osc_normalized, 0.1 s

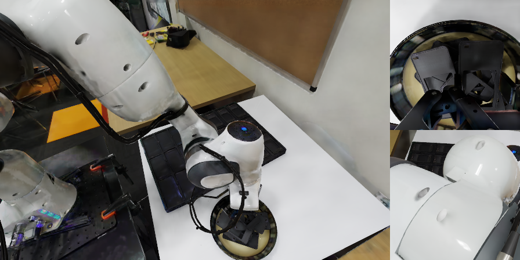R 505 -342 68, -2 -11 -99, 100 7 -2, 52. Camera 304 -496 696, 31 63 -71, 85 -52 -10

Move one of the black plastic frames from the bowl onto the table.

[0.006, -0.002, 0.000, 0.000, 0.000, 0.000, 0.20]
